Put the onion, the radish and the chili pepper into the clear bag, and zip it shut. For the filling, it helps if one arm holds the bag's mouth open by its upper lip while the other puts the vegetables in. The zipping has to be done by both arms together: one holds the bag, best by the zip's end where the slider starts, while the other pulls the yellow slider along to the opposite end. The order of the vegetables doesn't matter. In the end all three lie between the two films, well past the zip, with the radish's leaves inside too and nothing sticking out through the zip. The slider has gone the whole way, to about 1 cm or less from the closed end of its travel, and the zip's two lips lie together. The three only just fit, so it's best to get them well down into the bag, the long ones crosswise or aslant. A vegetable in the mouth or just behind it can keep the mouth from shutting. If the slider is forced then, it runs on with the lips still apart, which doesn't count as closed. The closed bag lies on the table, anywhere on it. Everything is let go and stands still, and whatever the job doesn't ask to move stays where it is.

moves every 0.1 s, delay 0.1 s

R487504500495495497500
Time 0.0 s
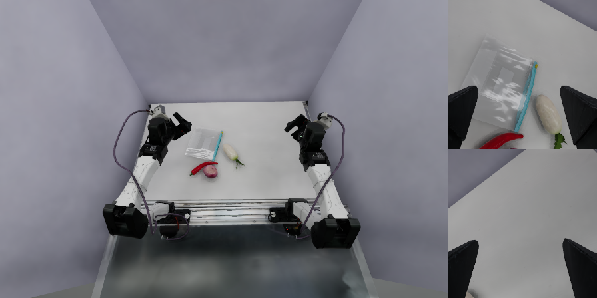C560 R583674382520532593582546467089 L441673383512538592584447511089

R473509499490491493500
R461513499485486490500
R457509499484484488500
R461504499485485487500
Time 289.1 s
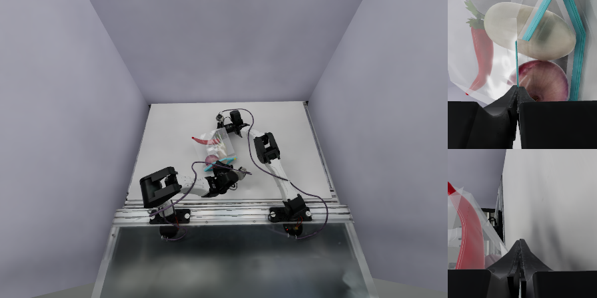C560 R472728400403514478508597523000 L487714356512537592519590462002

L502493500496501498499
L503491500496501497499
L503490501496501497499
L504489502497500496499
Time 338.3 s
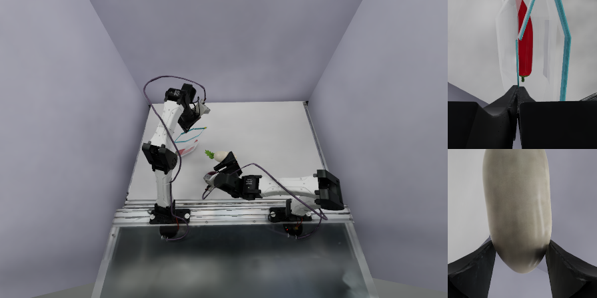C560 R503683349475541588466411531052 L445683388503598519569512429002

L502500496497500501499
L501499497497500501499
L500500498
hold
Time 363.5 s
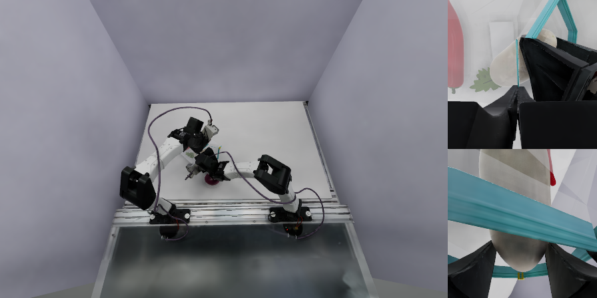C560 R473718374464557574468418547051 L463700370528585544573511432002

R500500500499500499508
R505493494500500500506
R508481489
R513472483502501502500
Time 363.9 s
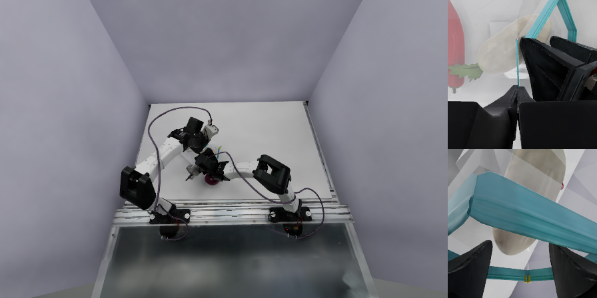C560 R473720374465560572465420549060 L463700370528585544573511432002

R517465476502501502500
R521456470503501503507
R522450469503502504507
R521456475504503503505
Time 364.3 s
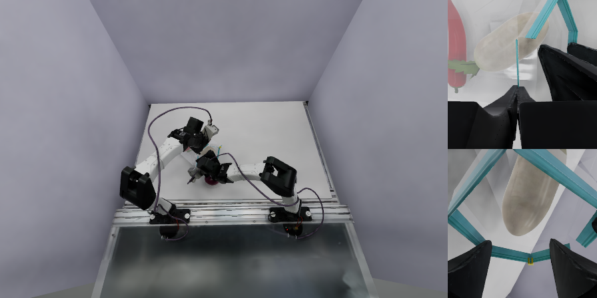C560 R476715367464561570464421550064 L463700370528585544572511432002

R521462478501506505505 L494494505
R523469478498508507505 L489489510499500499499
R523479478493510511506 L484484515
R520482479490512514500 L482485515497502499499
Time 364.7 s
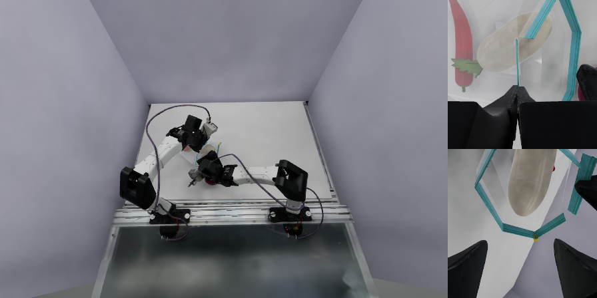C560 R479707360463561570468421552071 L461697373528584546574511434002

R517485481488513518505 L483490512495503501499
R513490481485513519500 L484492510493504502499
R511492479484513520506 L484493509493504503499
R509493479484513521500 L483493509492504504499
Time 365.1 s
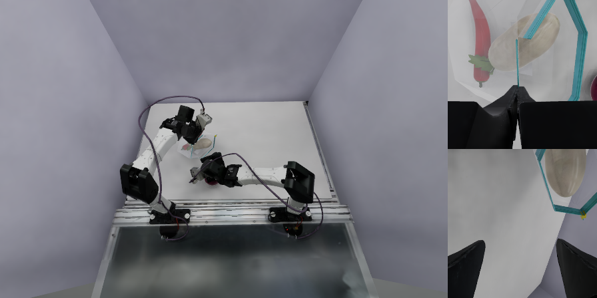C560 R484706355463565566484425565076 L456691380528584546575510435002

R509493479484513522505 L482493509492504505499
R509495479484513522500 L481494509491504506499
R509497478484512522505 L481497509490504507499
R508498479484512522500 L480499508488504508499
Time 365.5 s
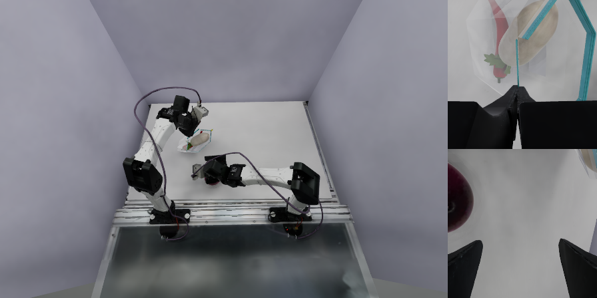C560 R486707350459569560504436577081 L451686387526586543575510434002

R508500480483513522505 L479500508487504509499
R506500482483513523500 L478501507486503509499
R505500483484513523500 L482504499488503508499
R504500484484513524500 L486507491490503507499
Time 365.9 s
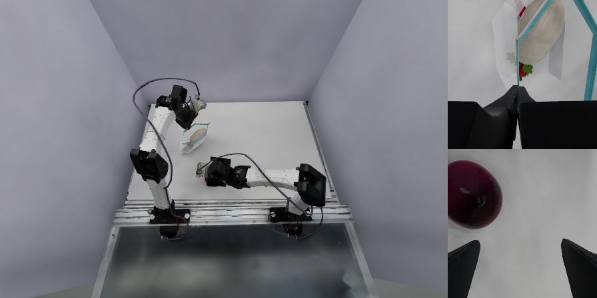C560 R488712343455573552521452585086 L446683394522590537574510433002

R502500485485514525500 L490508485492503505499
R501499487485514526500 L493506487494502504499
R499499488486513525500 L494505492496502503499
R497497490488512524500 L495504493497501503499
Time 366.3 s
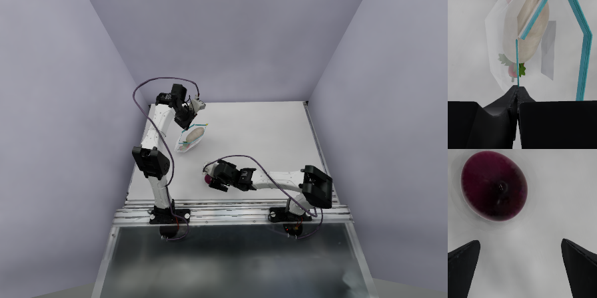C560 R491717337450574545537472588086 L445683393520592532572508432002

R495494493490511522500 L496504494497501503499
R494492495493509519500 L496504496498501502499
R494490497495508518500 L497503497
R495490498496507516500 L499503499
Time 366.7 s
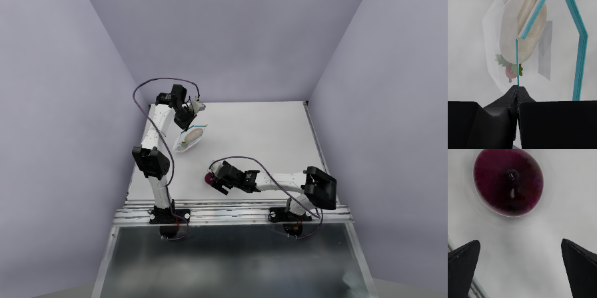C560 R492721333445573541548488587086 L444684392519593531571508430002

R496491498496507515500 L499503499
R496491499496506515500 L500503499
R496489500498505514500 L500502499
R496487502500504512500
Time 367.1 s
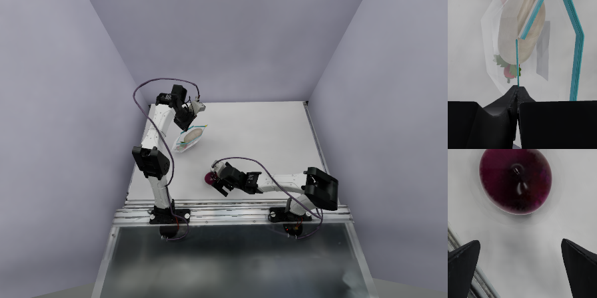C560 R492723331442572538553498585086 L444684392518594530571508430002

R495484504502503510500
R495484505503502509500
R496485505503502507500
R497485505503502507500
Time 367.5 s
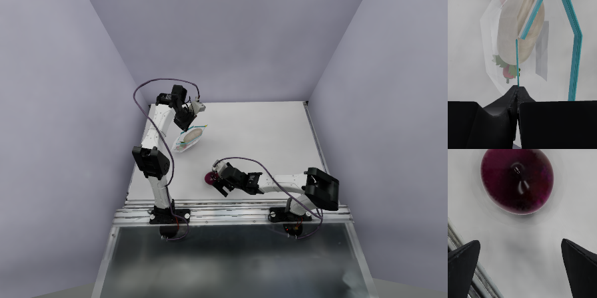C560 R492723331440570538555501584086 L444684391518594530571508430002

R498487504503502506500
R499491504502501504500
R500497503
R501502502
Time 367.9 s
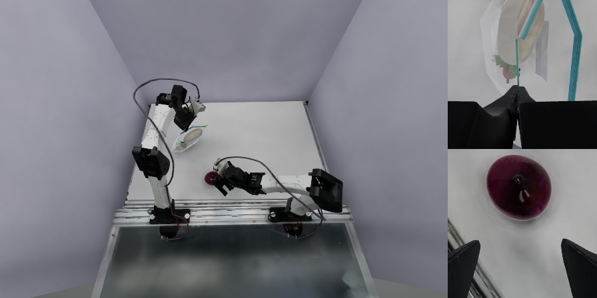C560 R491719331436565540555503583086 L444685391518594529571508430002

R501503500
R501503500
R501503500
R501503501
R501503500
R501503500
R501503500
R501503501
R491510506
R480517511
R472521514
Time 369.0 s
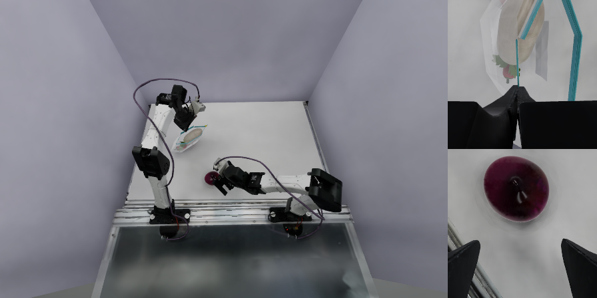C560 R491722332437566540556502583086 L444685391518594529571508430002

R465513518502500503500
R462501520503499507500
R461496520504499508500
R466495518504499508500 L503507497501500499499
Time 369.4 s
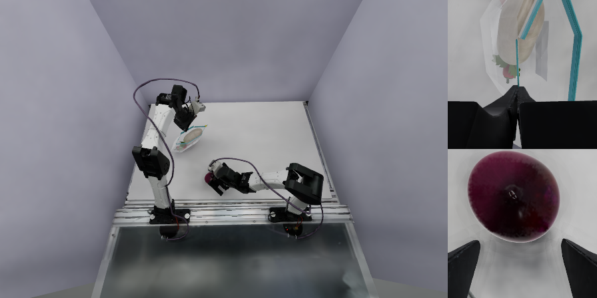C560 R486733335441571540557501582086 L444685391518594529571508430002

R469496515503498507500 L505514493502500498499
R476492511503498506500 L509516489504500497499
R480488508503498506500 L514508489507500496499
R483485506503498505486 L518502491509499496499
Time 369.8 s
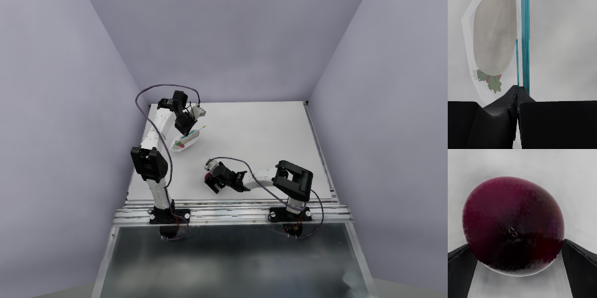C560 R481736339440569541558502582086 L444691388519594527571505430002

R485485504502498505485 L522502491509500495499
R486486504502498504472 L526502491509500495499
R487487504502498504477 L526501491509500495499
R488488503502498504478 L526499492510500495499
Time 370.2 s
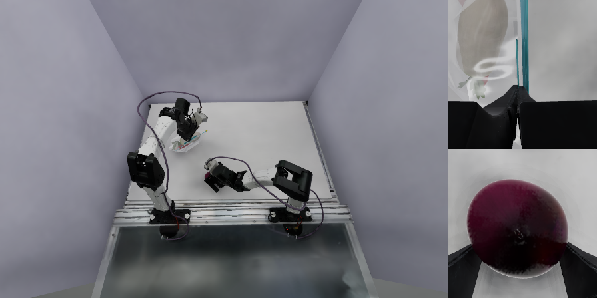C560 R479734339439568541557502582077 L447695382521593530572506431002

R493493501501498502478 L525499491510500494499
R498483498 L524498492510500494499
R502470497 L522497493510499494499
R503468497 L519495498509499495499
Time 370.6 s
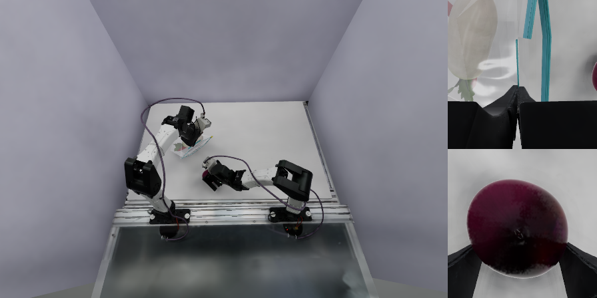C560 R477732340437566542557502582077 L453698376525591534572506431002

R507457496 L520494496508499496499
R509453494 L521493495507500496499
R511462493 L519493494507500497499
R509462501499503504490 L514492497506500497499
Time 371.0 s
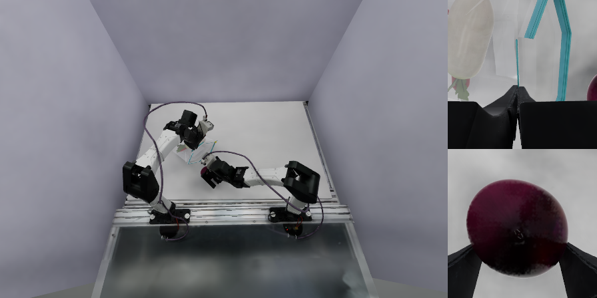C560 R476720341436564542556502583077 L457699373527589537572506431002

R507463508500507509490 L509491502505499498499
R507472508500507509490 L506491505505499499499
R503467512500509514490 L506492504504500499499
R500461516501511518490 L506492504504500499499
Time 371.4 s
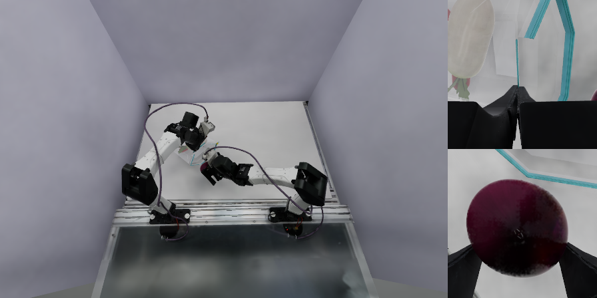C560 R477711342433560545558504581077 L458699372528588538573506432002

R498458521502514522490 L506493503504500499499
R498459522503515523490 L505493503504500499499
R499468517503513520490 L504493503503500499499
R501476515502512518490 L502495502
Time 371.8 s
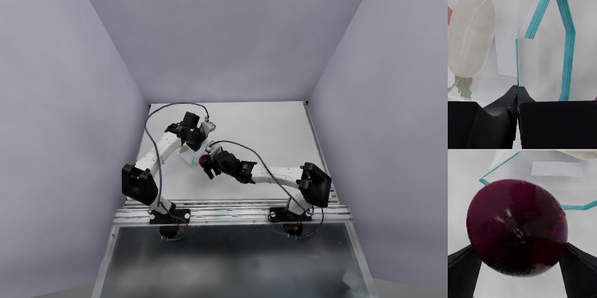C560 R474702348429547552564513576077 L459698372528587540573508432002

R503483514501511517490 L501497502
R505486513501511516490 L501498501
R505488511501509513490 L501498501
R505491509501508512490 L501498501
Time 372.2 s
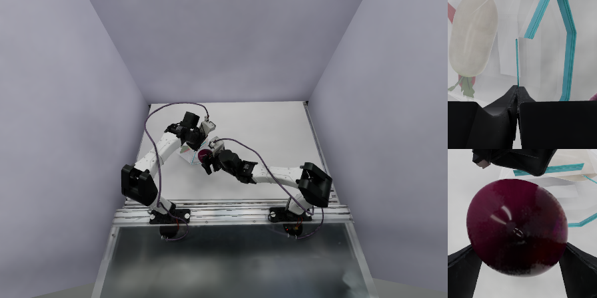C560 R473697352428536559567520571076 L460698373528587541573508432002

R505493509500508512490 L500498501
R505496510500508511490 L500498501
R505499510500509511490
R504500511500509511490
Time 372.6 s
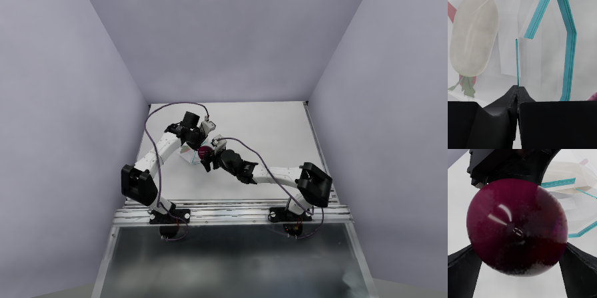C560 R472694355427528563569525568076 L460697373528587541573508432002

R503501508499507509490
R504501505499505507490
R504500503499504505490
R504501501499503505490
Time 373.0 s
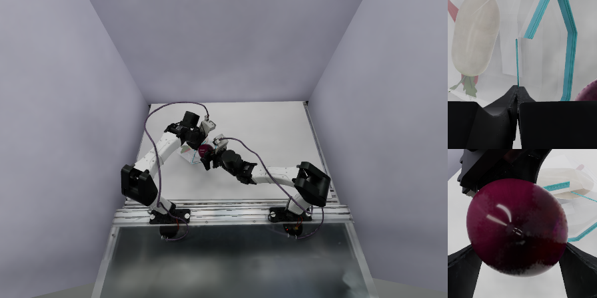C560 R472694357429524566570528566076 L460697373528586542573508432002

R504501501499503504490
R504502501499503504490
R504502501499503503490
R503502500
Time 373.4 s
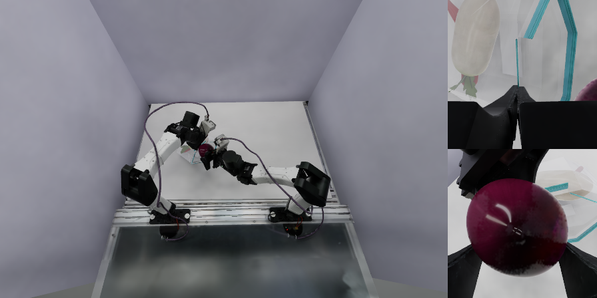C560 R472694357429522567570530565076 L460697373528586542573508432002

R503503500
R502503499
R502504499
R501503498
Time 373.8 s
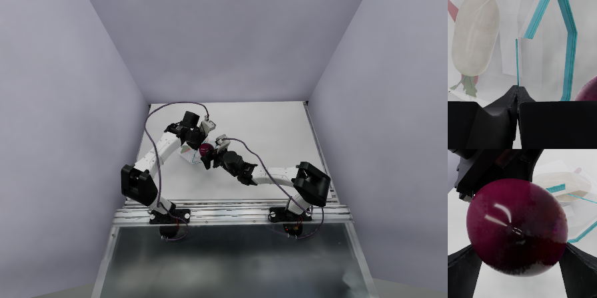C560 R473693357430520568571532563076 L460697373528586542573508432002

R502503499
R501503499
R502503499
R501502499
R501502499
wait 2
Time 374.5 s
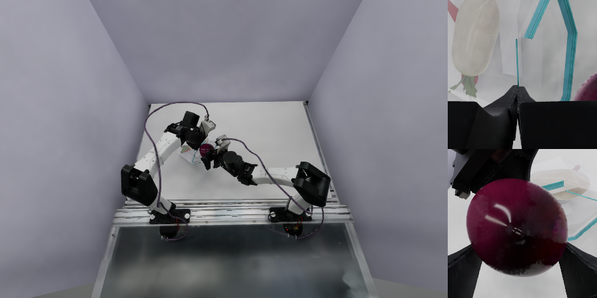C560 R473694357430522568571531563076 L460697373528586542573508432002

hold
R500498500
R500498500
R500497500
R498508505502499502490
R495518510504499504490
R493528514506499506490
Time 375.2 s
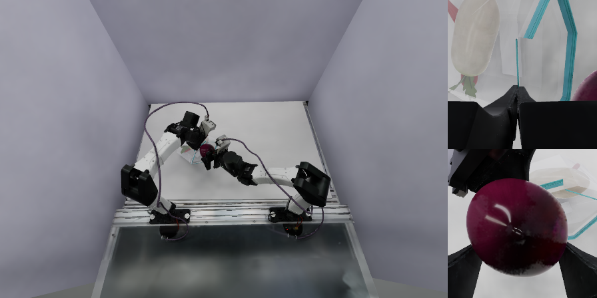C560 R473695358430522568571532563076 L460697373529586541573508432002

R489535516506499506490
R488531511505498507490
R487521507504498509490
R488514505503498510490
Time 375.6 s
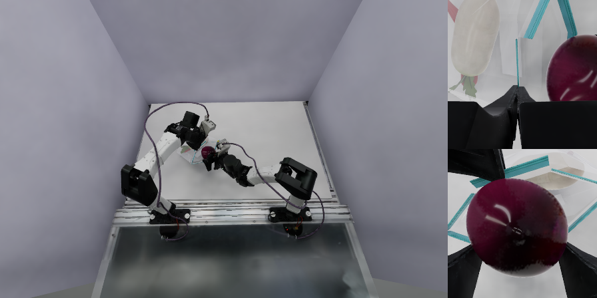C560 R473709362432520570572531562076 L460697373529586541573508432002

R488515504501498509490
R486518505496499511490
R484520506492499513490
R480521509489500515490 L502501499
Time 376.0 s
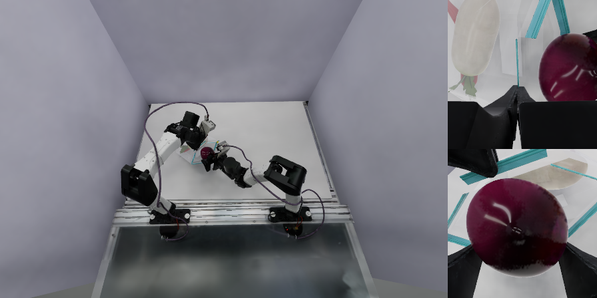C560 R470713364431515571570536561076 L459697373527587542574510433002

R477519510487500515490 L505501498499502498499
R478512510489500513490 L508501496499503497499
R479507509491499511490 L509501496498503496499
R480504508494498509490 L509500496498503496498
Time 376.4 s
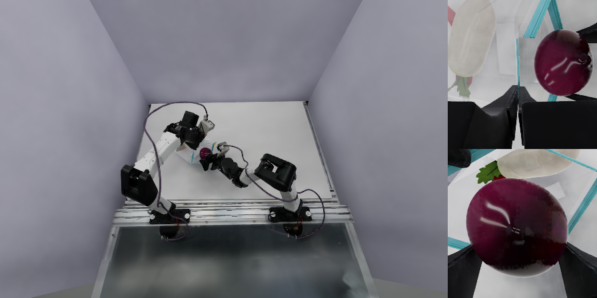C560 R467719366431515571568548555076 L457697374524587543574512434003

R479504508495498508490 L509500496498503496498
R482503506497497506490 L509500496498503496498
R482502505497497506490 L509500496498503496497
R482501505498497506490 L509500496498502496497
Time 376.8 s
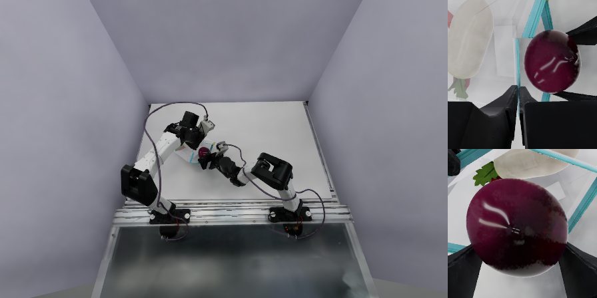C560 R465721367432515571567553553076 L458697374525587543574512434004

R480501506498497506490 L507500497499502497497
R480501506498497506490 L506500497
R481499505498497506490 L504500498
R484497504499497505490 L502500499
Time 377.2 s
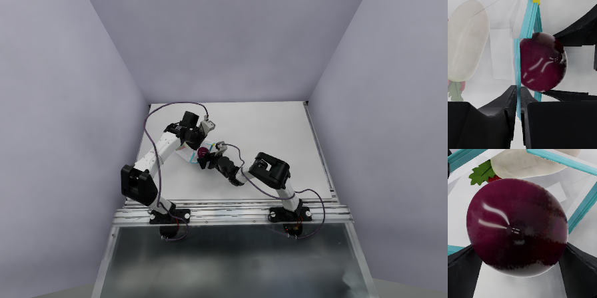C560 R463722368432516571566555551076 L459697373528587542573509432006

R485495502499497505490
R486494502500497505490
R486494502500497505490
R486494502500497505490
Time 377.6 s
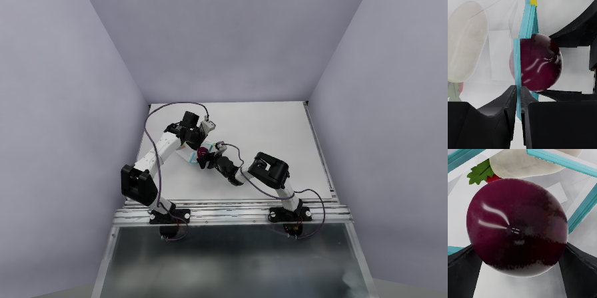C560 R462723369432516571566556550076 L459697373528586541573509432006

R488494501500496504490
R491494499500497503490
R494493498501497503490
R496494499
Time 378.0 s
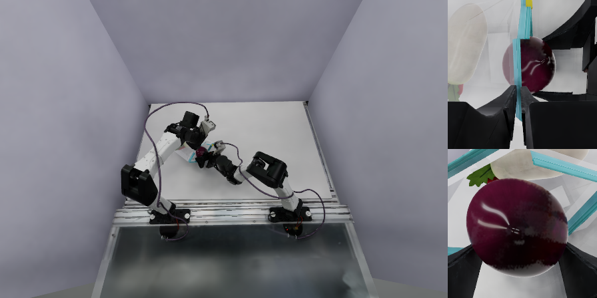C560 R460723370431515570564558551076 L460697373528586542573509432007

R497495500
R498494500
R498494500
R499494501
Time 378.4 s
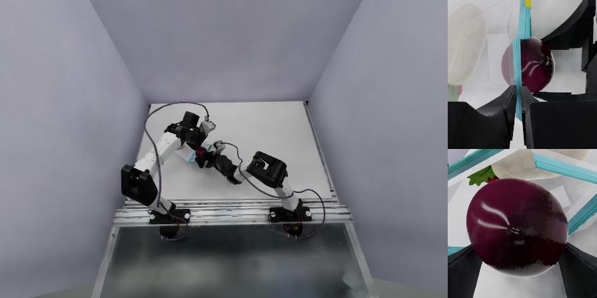C560 R460723370430516569563558551076 L459697373528587541573509432007

R499494501
R499494500
R499495500
R499496500
hold
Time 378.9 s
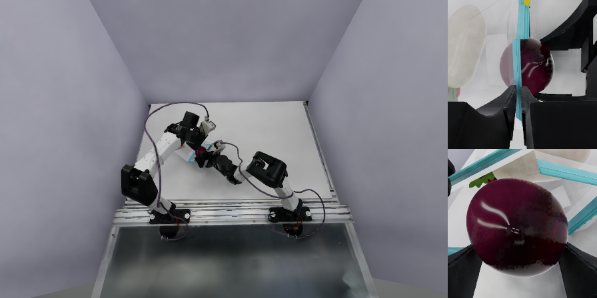C560 R459722370429514570562558552076 L460697373528587541573509432007

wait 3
R503499497502500497490
R506498495504500495490
R509496492506499493490
R512494490508499491490
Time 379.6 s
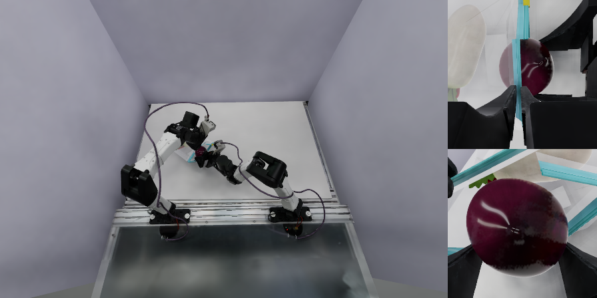C560 R459722370429513570563558553076 L460697373529586542573509432007

R514492488508499490490
R516490486509499490490
R516489486509499490490 L497500501
R517492486508500489490 L496500502
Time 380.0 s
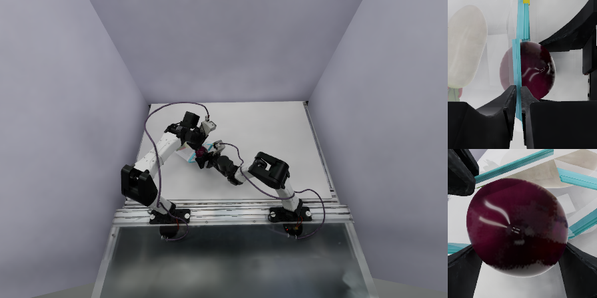C560 R461719368428512569564550558076 L461697373531586541572507431007

R517493487508500489490 L494501503501498503494
R518491487508501489490 L492501504501498504494
R516492490507501491490 L491502504501498504495
R515493493505502493490 L491502505501498504495
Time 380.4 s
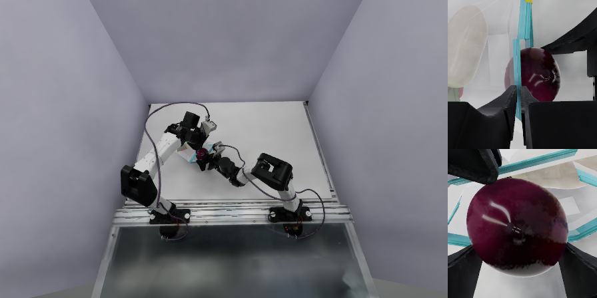C560 R462718365427513567566542563076 L462697372532586540572505431006

R513495497503503495490 L492502504501498504495
R513496498502503496490 L492502504501498504496
R513496498502503496490 L493502504501498503496
R513497498502503496490 L494502503
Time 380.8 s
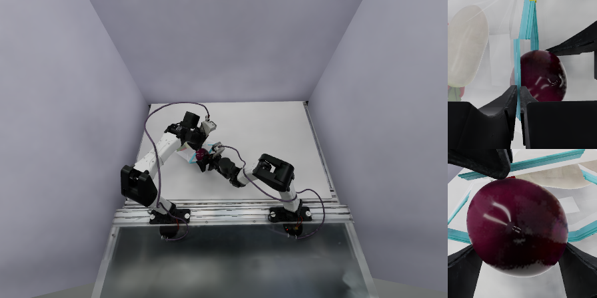C560 R463717364427512567566539565076 L461697372531586541572507431005

R512500499501503496490 L496502502
R509504500500504497490 L498502501
R506504502499503498490 L499501501
R505505502499503498490 L499501501
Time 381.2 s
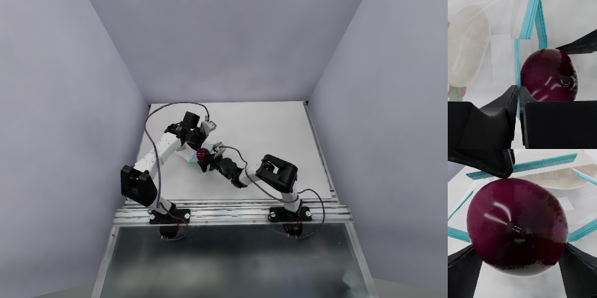C560 R465715363427512568567536565076 L461697373530586541573508432004

R504505502
R503506501
R501506500
R501506500
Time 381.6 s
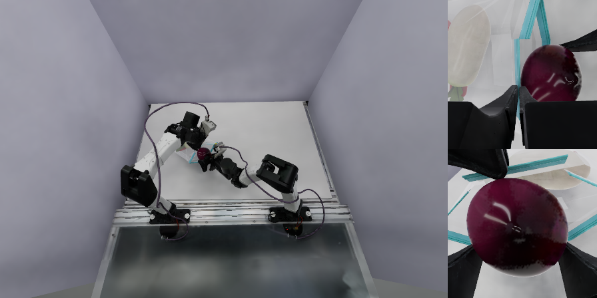C560 R466715364429512569568536563076 L460697373529586542573509432004

R501506499
R500505499
R500505499
R500504499
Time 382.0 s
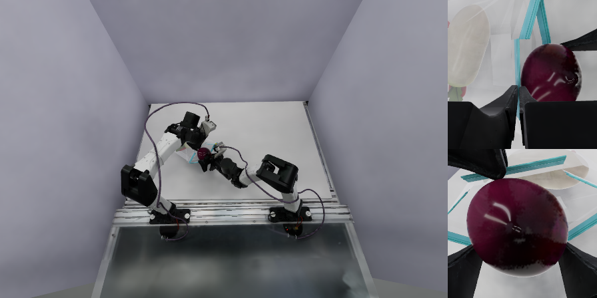C560 R466715364429513570569536563076 L460697373529586541573508432004

R500504499
R500503499
R500503499
R500503499
R500503499
R500502499
R500502499
R500502499
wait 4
R502495497497500500490
R505490494494500499490
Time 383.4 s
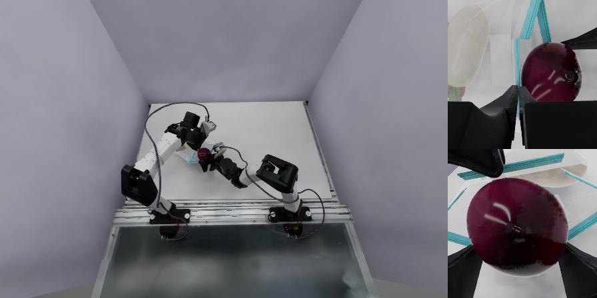C560 R466716364430514570569535563076 L460697372529587541573508432004

R507484492491501498490
R507478491489501499490
R506479491488501499490
R504483492486502499490
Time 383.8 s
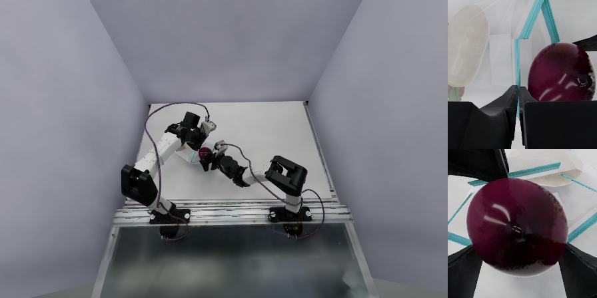C560 R469711362430520569570538560076 L460697372529587541573508432004

R501483493486502499490
R498478495486502500490
R497480497490501501490
R496485498493501502490
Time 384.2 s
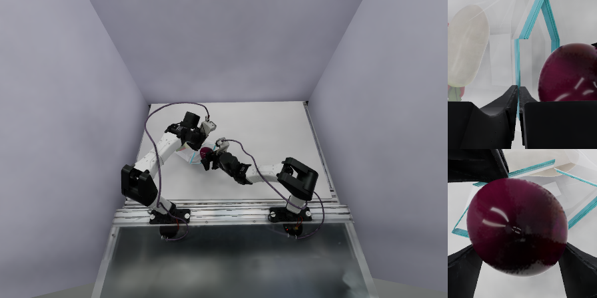C560 R471707360432530568573542554076 L460697372529587541573508432004

R496492499496501501490
R495494501497501502490
R494490502499500503490
R492487503500500504490
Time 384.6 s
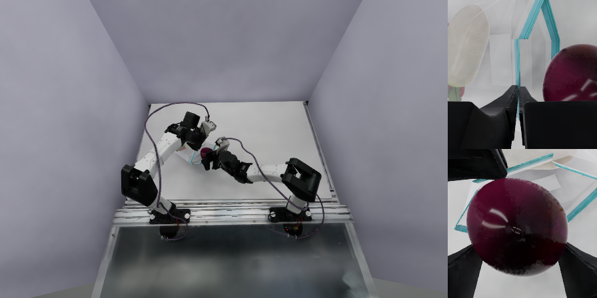C560 R472707359434534566574544551075 L460697372529587541573508432004

R493487503500500504490
R495491503
R498497501
hold
